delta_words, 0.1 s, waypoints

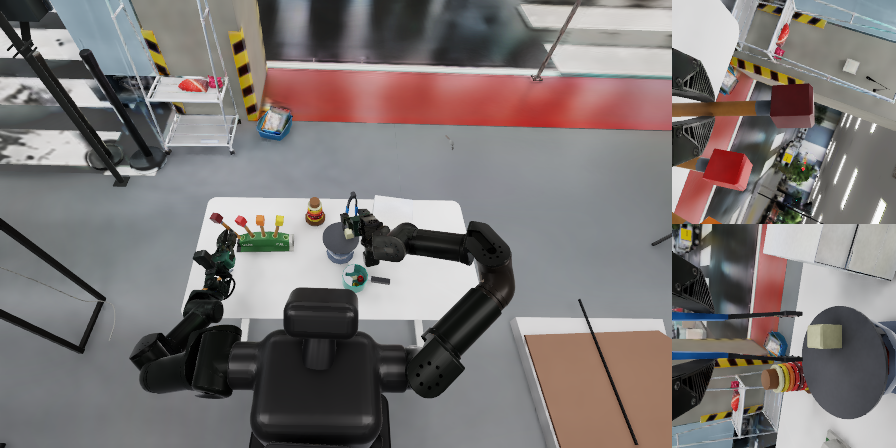R 82 1049 749, -22 59 77, -96 -1 -27, 41. L -399 1196 753, -2 9 100, 93 -37 5, 14. Camera 1339, 2 83 55, 100 -2 0

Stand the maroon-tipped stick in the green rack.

R right 0 tipaway 0 close 2 L left 6 away 12 ccw 2 tipright 1 close 13
